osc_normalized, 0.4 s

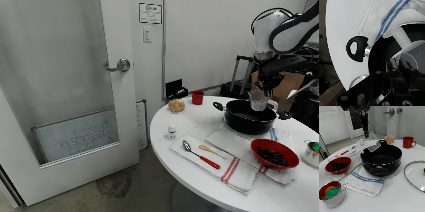R 569 -95 223, -22 -26 -94, 57 74 -34, 5. Camera 329 714 500, 72 -53 -46, -59 -81 1

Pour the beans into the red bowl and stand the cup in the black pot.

[0.098, -0.166, -0.237, 0.406, 0.102, -0.028, 1.00]
